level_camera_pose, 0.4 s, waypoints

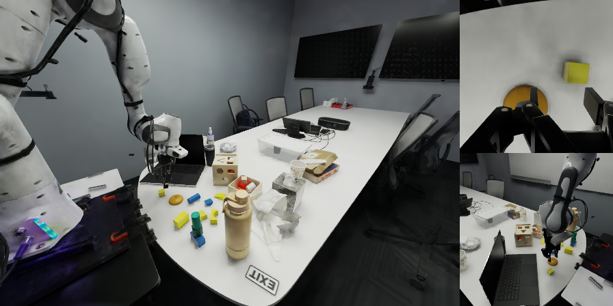R -332 492 661, -23 97 -12, -48 0 88, 54. Camera 584, -1 44 90, 100 1 0
R417623415477597488452500588054

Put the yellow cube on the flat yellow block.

R410628421481598492461500592053
